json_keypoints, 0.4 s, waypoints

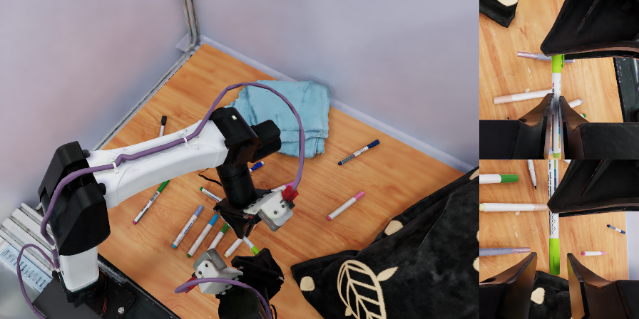R 239 21 131, 64 55 -54, 73 -19 66, 33. L 263 71 138, -42 -62 -66, -91 24 35, 9. Camera 148 2 772, 36 24 -90, 54 -84 -1
{"right": {"points": [162.3, -45.0, 195.5, 219.3, 26.1, 113.0, 257.7, 16.1, 148.1]}, "left": {"points": [313.5, 145.6, 216.9, 249.9, 74.5, 142.7, 276.4, 67.5, 132.5]}}

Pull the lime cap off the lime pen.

{"right": {"points": [162.2, -45.1, 194.8, 231.1, 22.9, 123.1, 245.7, 19.1, 136.3]}, "left": {"points": [313.4, 145.6, 217.0, 253.9, 73.5, 141.2, 272.0, 68.7, 134.2]}}
